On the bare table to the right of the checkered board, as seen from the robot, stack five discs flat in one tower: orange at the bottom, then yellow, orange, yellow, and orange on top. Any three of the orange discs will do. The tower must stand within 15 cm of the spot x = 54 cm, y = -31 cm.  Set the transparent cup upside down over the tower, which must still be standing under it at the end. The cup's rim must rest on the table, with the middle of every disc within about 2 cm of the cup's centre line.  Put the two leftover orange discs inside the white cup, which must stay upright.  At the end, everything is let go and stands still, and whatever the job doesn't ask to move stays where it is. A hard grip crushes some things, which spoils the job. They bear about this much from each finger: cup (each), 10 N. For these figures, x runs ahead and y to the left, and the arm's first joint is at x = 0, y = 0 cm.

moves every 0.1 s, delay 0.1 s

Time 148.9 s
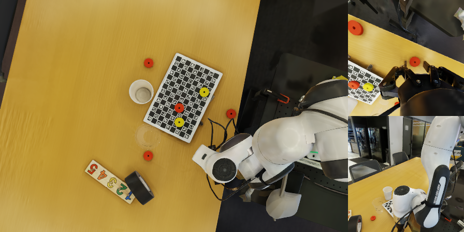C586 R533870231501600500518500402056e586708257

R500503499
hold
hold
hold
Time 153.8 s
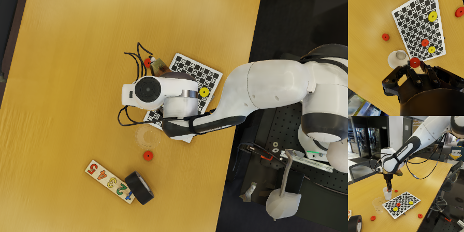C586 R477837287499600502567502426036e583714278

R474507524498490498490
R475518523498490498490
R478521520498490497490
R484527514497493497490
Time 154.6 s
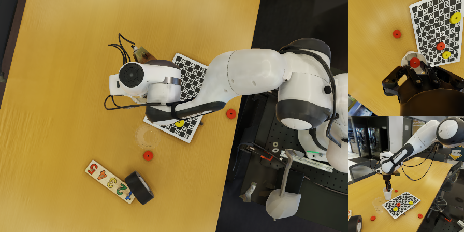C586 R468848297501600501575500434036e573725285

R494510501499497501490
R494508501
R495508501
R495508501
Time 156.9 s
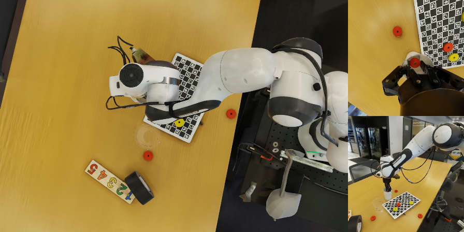C586 R466854297500600501577500436036e570730287

hold
hold
R501500500500500499514
hold
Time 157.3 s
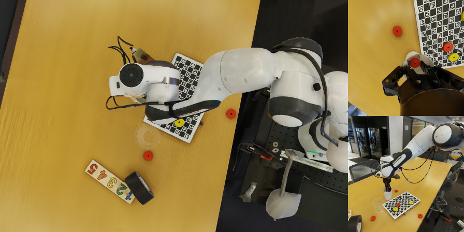C586 R466854297500600500577500436036e570730287

hold
R503501500500500499494
R503502500500500499489
R503502500500500499491
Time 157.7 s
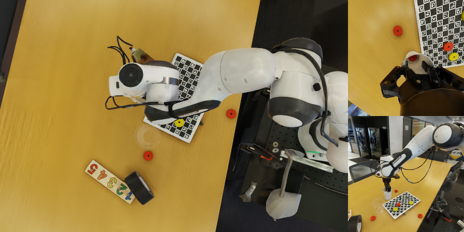C586 R466854297500600500577500436043e570730287

R502501500
hold
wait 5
R501486501
R501473501
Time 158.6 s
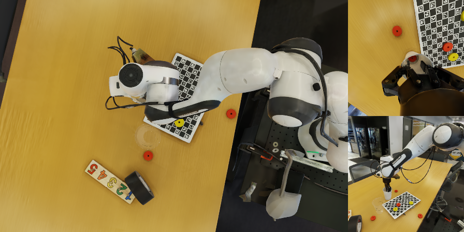C586 R466854297501600500577500436038e570729286

R501455494
R502440486
R505443472
R508453462
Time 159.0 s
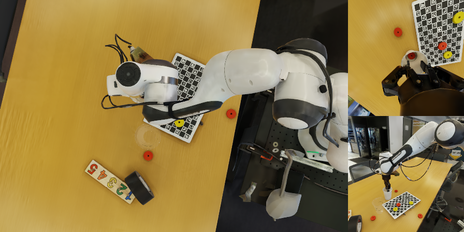C586 R466845295501600500577499436038e572726285

R511467457
R514483453
R514492451
R514496452
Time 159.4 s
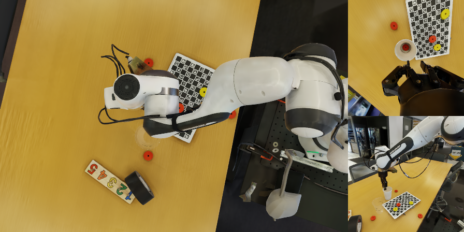C586 R467835283501600500578499437038e576720280

R513499452500503501500
R512500453500503502500
R510501458500503502500
R508503463500503503500
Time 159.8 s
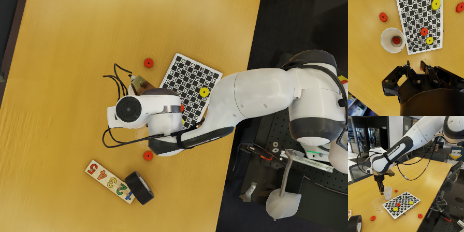C586 R470836269503600500578497437038e576718276

R506505470500503503500
R504505476501503503500
R503505481501503504500
R501502487501502504500
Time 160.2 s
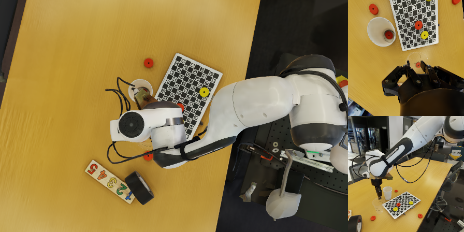C586 R472838260504600499578497437038e576718273

R500504492501502504500
R499505496501502504500
R498507498501502504500
R497508498501502503500
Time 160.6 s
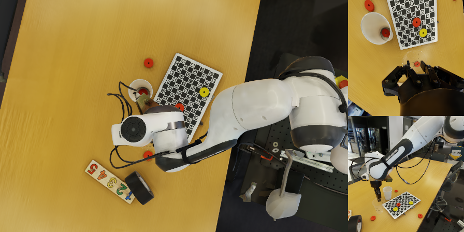C586 R473840257503600499577497437038e576718272

R497509498501502503500
R496510498501502503500
R495509499502502504500
R494506499502501504500
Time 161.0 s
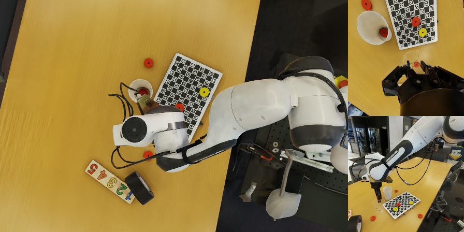C586 R474842256504600498577496436038e575718272

R494504500502501504500
R494502500502501504500
R495502500502502504500
R495502500502502504500
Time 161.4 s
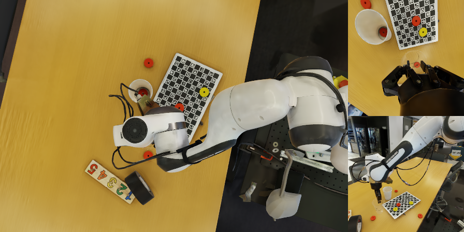C586 R473843256503600499577497437038e575718272

R497502500501501503500
hold
hold
hold
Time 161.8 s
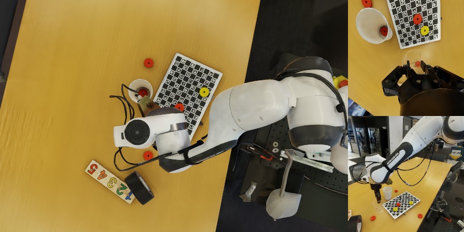C586 R472843256500600500577500436038e575718272

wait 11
R501503500
R502508500
R502511500500500499515
R501512500500500500515
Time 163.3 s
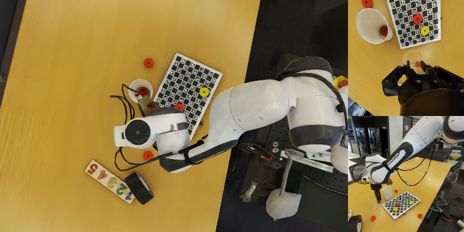C586 R473844256500600500577500436040e575718272

R498514499500500500512
R497517498
R496515498
R496516497
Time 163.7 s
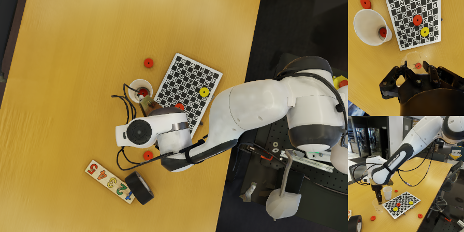C586 R474846257501600500577500436053e575719272

R495516497
R495516497
R495517497
R495517497
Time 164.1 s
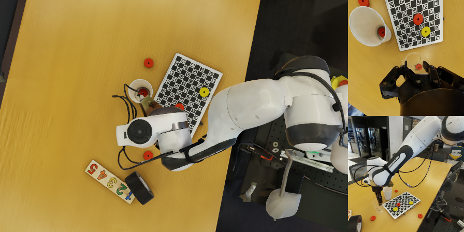C586 R474848257501600500577500436053e574720273

R495515496
R496514496
R496513496
R496513497
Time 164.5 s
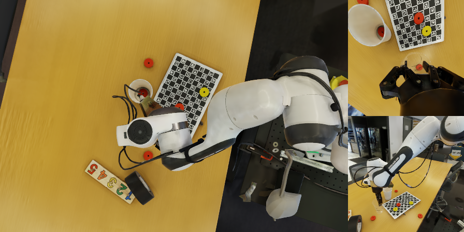C586 R473850257500600500577500436053e573720273

R496512497
R496512497
R496511498
R497510498
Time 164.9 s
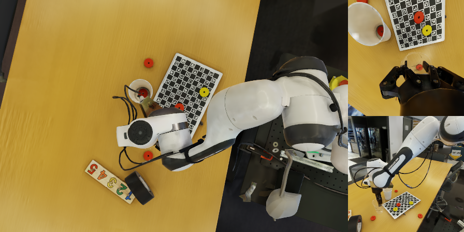C586 R473850256500600500577500436053e573721273

R497508499
R497508500
R497507500
R498496499
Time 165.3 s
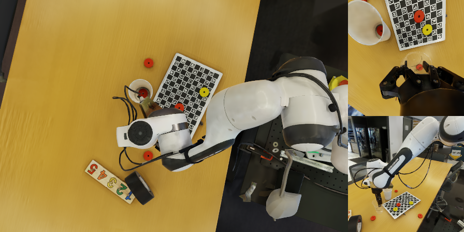C586 R473851256500600500577500436053e572721273

R499484499
R507473512501500498500
R516462526503500496500
R524462538505500494500
R529466545507500493500
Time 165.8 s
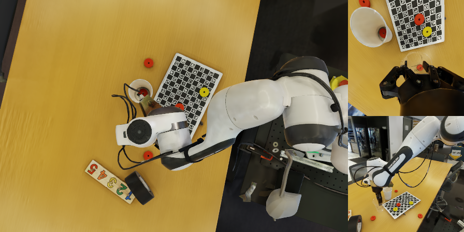C586 R474847261502600503576501435053e574719273

R533473546507499492500
R530481534506498494500
R530485534506498493500
R531487536506498493500
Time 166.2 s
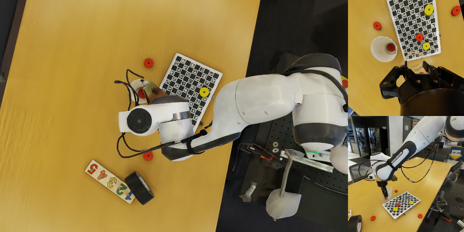C586 R479843272506599509575501434053e578716273

R533487541507498492500
R528487534505498494500
R528487535506497494500
R529487536506497493500
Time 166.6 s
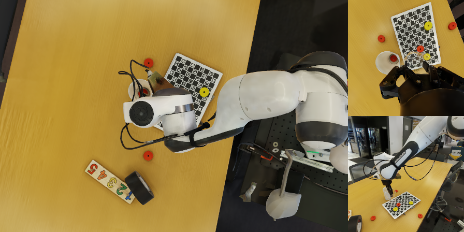C586 R485843282512598515575501434053e580715274

R532487541507497492500
R528487533505498493500
R528487534505498493500
R529487536506498493500
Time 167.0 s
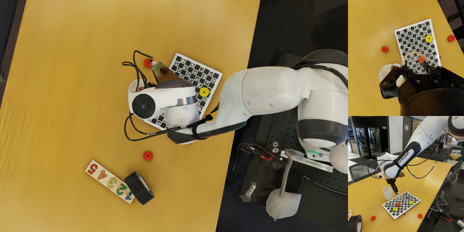C586 R491843293517596521575501434053e581714275

R531487540507498492500
R527487532505498493500
R527487533505498493500
R528487534505498493500
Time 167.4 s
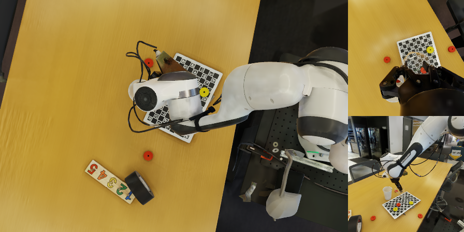C586 R497842305523593528575501434053e582714277

R531487539506498492500
R527487531505499493500
R528487533505499493500
R528487534505498493500
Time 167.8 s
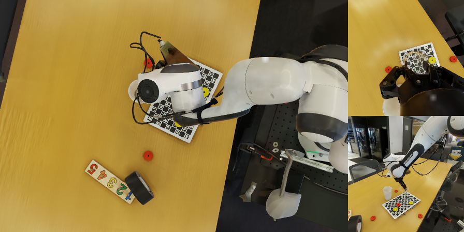C586 R503842315528590534575501434053e582714278

R530487539506498492500
R526488531504499493500
R527488531504499493500
R527489533505499493500
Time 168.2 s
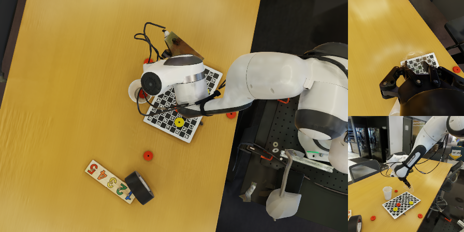C586 R510842327533586540576502434053e583714279

R529489538506499492500
R525490530504499493500
R525491531504499493500
R525492533505499493500
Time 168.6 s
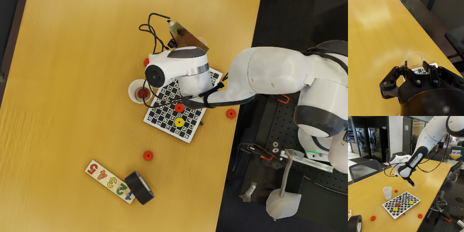C586 R515841337537581545576502435053e583714280

R527493538506499492500
R523494530504500493500
R523495531504500493500
R523495533505500492500
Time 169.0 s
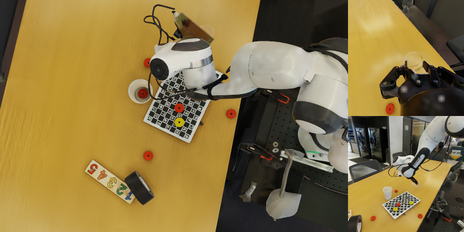C586 R521840347540576550576502435053e583714282

R525495539506500492500
R520495531504500493500
R520498533504501493500
R520499535505501493500
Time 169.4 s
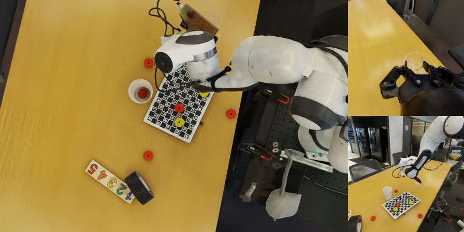C586 R528840357544571555577501436053e583716284

R522500540506501492500
R517501533505501494500
R517506533505502494500
R516509533506502494500
